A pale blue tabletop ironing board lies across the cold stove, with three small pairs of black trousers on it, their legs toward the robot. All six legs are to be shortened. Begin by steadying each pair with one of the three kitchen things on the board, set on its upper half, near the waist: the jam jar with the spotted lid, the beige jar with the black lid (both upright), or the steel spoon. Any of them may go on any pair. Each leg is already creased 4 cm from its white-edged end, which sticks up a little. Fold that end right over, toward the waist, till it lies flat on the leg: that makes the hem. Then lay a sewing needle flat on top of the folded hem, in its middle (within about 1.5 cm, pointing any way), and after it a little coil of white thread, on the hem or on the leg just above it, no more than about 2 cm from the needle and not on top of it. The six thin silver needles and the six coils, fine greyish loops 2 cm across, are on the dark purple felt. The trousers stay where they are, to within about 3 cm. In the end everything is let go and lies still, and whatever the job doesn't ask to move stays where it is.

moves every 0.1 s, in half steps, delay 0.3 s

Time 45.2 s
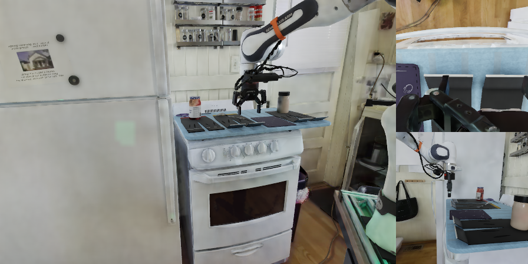C517 R556551476500600500402500480088e626458383

R498502504
R498502504
R498502504
R498502504
R498500504
R500512500
R500524494
R501552486
R503578478
R503586480
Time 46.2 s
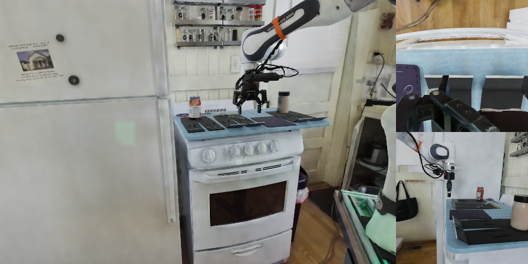C517 R556551476500600500402500480088e627458383

R501584484
R499566490
R496552494
R494530494
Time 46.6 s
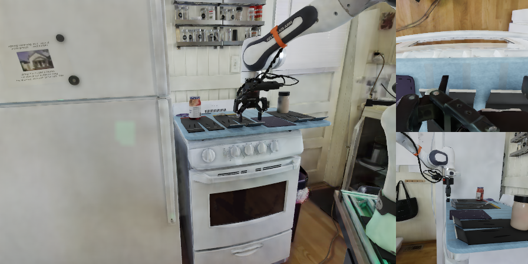C517 R556560474501600500402501480088e626458383

R492516493
R492504505
R489496515
R488486529
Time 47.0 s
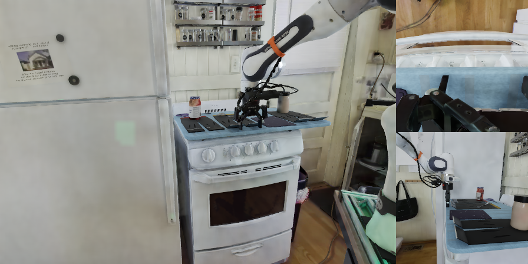C517 R557568474502600501402502480088e623459383

R487476543
R486474553
R486476557
R486486561
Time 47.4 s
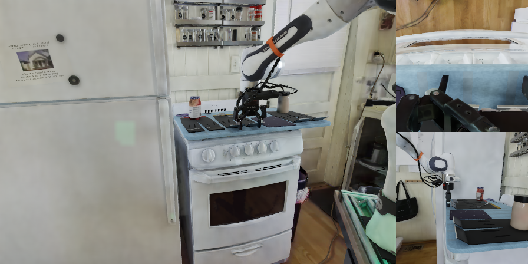C517 R555567476500600502402500480088e621459384

R486496565
R486502563
R486504559494500496500
R489476541
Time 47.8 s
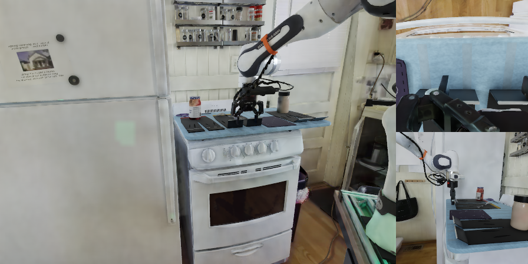C517 R554563485499600502402499480088e616461386

R492446524
R519428509
R546420501
R602440499
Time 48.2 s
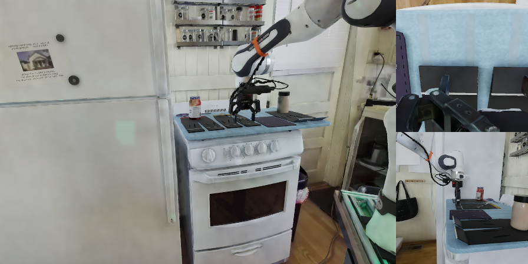C517 R553562492501600502402502480088e611463389

R645460496
R675476490
R690488481494498506500
R690492475496496506500
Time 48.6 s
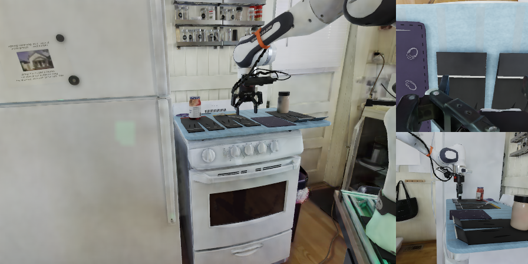C517 R559554494502600502402502480088e614462389

R684494475495496508500
R678494476497496508500
R674494480499496508500
R674494482500496506500
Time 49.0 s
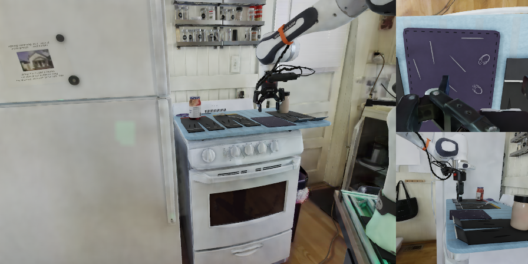C517 R592552496504600500402504481088e629459386

R673494486502496506500
R657494487502496506500
R643494490502496506500
R603494491502496506500
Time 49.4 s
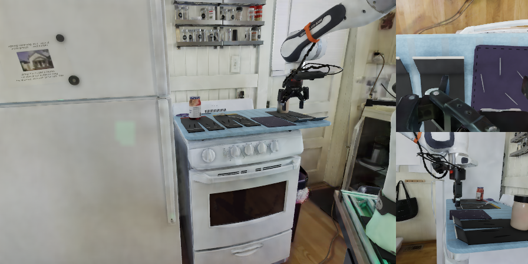C517 R616551496503600499402503480088e641457382

R571496491502496504500
R535496492
R513498493
R502498494
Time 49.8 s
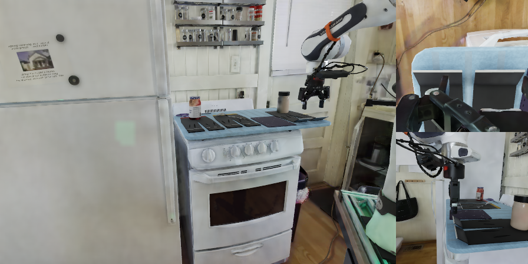C517 R640551495501600500402501480088e649458379

R500498494
R500496496
R500496496
R500496496
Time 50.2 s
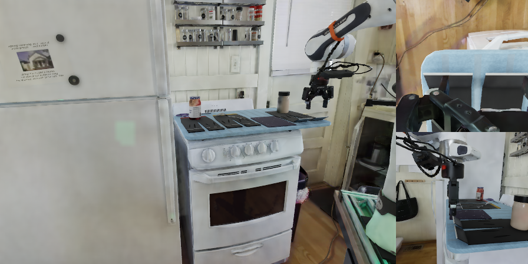C517 R641551495501600499402501479088e650458378

R498496496
R498498496
hold
hold
hold
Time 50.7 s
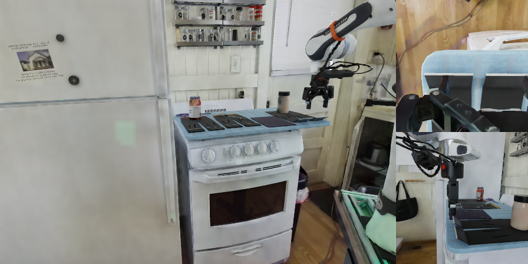C517 R641551495501600500402501478088e651458378

hold
hold
hold
R502512496
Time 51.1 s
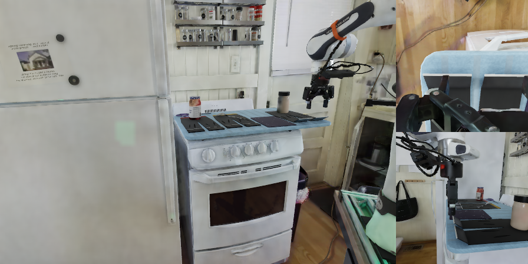C517 R641550494500600500402500478088e652458377

R505524490
R507552482
R508574476
R505580480
R503580488
R504564496
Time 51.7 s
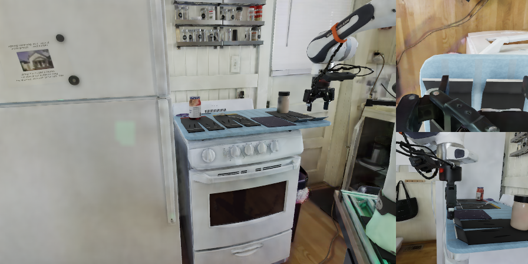C517 R642556493500600500403500478088e652458377

R506552502
R506534506
R503520508
R501508518
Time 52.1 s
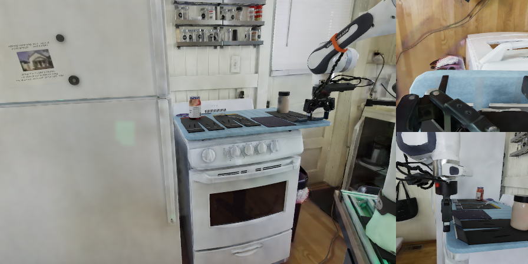C517 R642565491500600501403500478088e651458377

R496500528
R495488542
R492476554
R491472566
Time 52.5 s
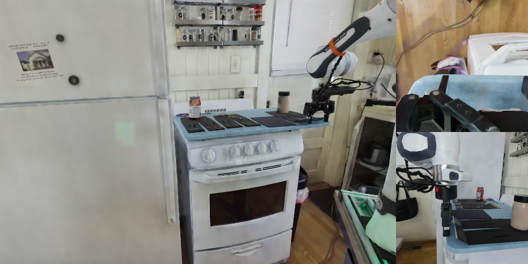C517 R642568491501600501403501478088e649458379

R491474570
R491484572494502498500
R491492576494502496500
R491496572494500494500
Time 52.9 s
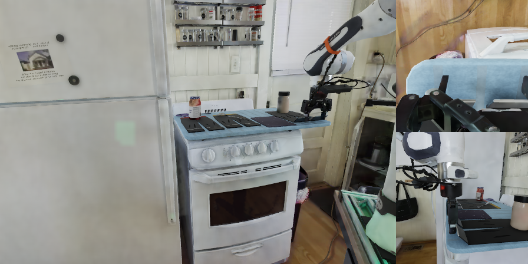C517 R640565497498600503402499478088e643458383

R493494568494500494500
R493464550494500494500
R494434534494500496500
R468414530
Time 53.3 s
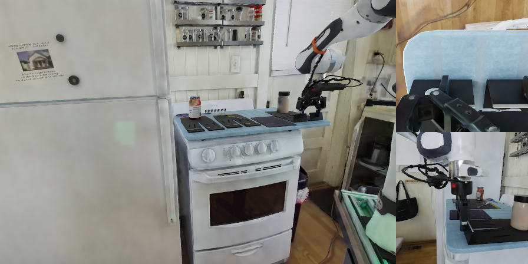C517 R638564506498600502402499478088e634459390

R442406530
R434422528
R434442522
R453466515496504500500
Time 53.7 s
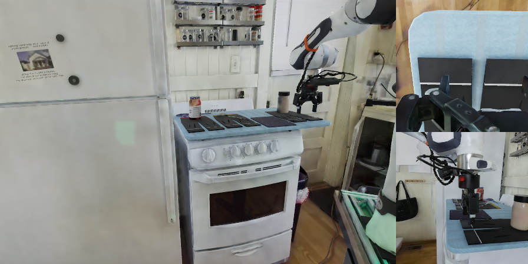C517 R636556511500600501403501477088e629460393

R471484510496506500500
R483492507496506500500
R486496505496506500500
R486494505496504500500
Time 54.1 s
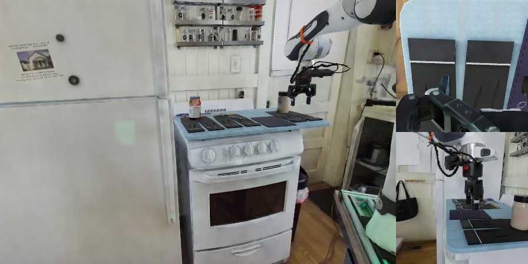C517 R630549513500600502403501476088e628461393

R486494505496504500500
R488494505
R494496506
R498498504
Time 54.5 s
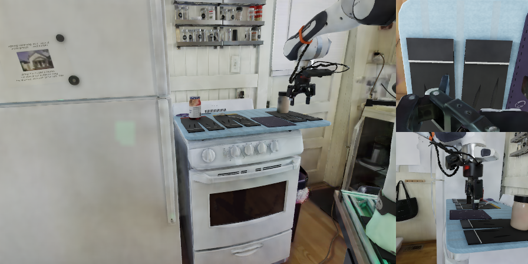C517 R629549513500600501403500477088e627461394

hold
hold
R502500496
R502500496
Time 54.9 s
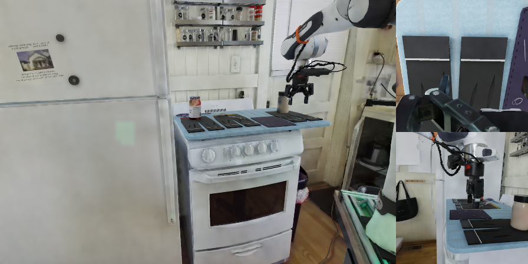C517 R627548514501600500402501478088e625462395

hold
R498500496
R498500496
R498500496
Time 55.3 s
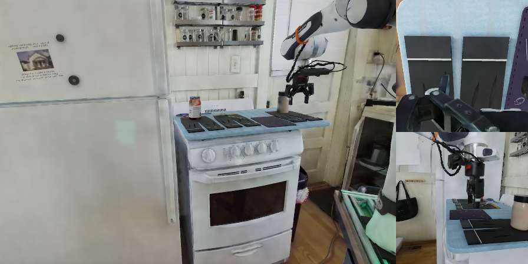C517 R628548514501600500402501478088e625462395

R498500496
R498500496
R488500495500492502495
R478500493500486502495
R447500488500464502480
R421500485500444502484
R385500480500420502463
R363500477500402500473
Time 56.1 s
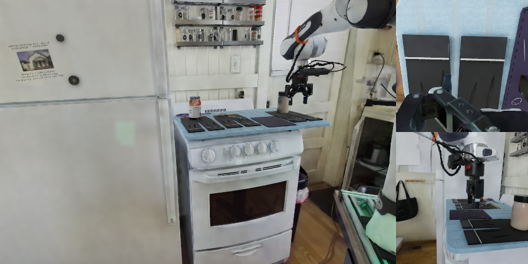C517 R626548514501600500403501475081e625462395

R367504477500402498460
R381508478500408498466
R421528487502430496471
R454548497502450496480
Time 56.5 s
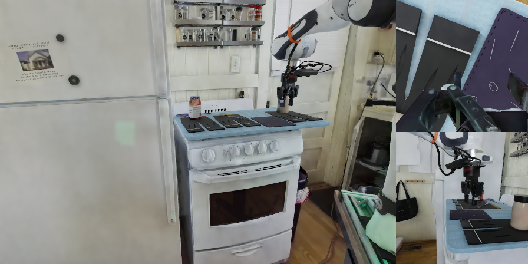C517 R606548510499600499423499437051e623461393

R486556505504470496490
R501560512504484496500
R505546514504490496500
R505530514504494498500
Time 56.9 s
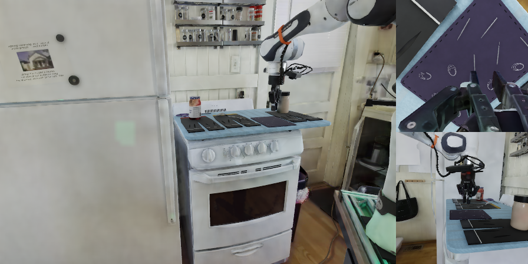C517 R594551507499600498442498418023e621462393

R501516516504496500500
R501510516
R501510516
R501510514
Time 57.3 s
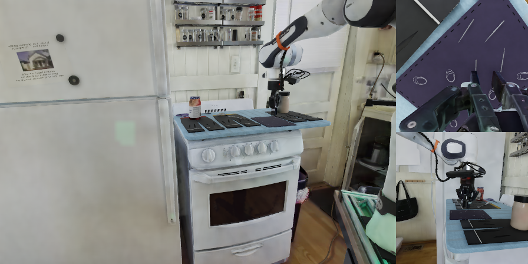C517 R595557507500600498446499416022e620462393

R501510512
R499508508
R498506506
R498502502
